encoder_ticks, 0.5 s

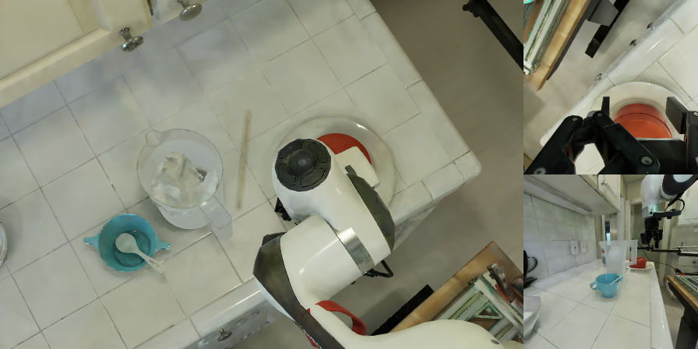R joints -16 -35 10 -157 -1 116 48, 310 -57 153, -14 -9 -99, 82 54 -16, 64. Camera 193 181 1492, 18 -16 -97, -67 -74 0
1861,1653,2162,264,2033,3370,2599,64

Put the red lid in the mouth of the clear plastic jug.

1729,1725,2166,305,2087,3446,2935,50
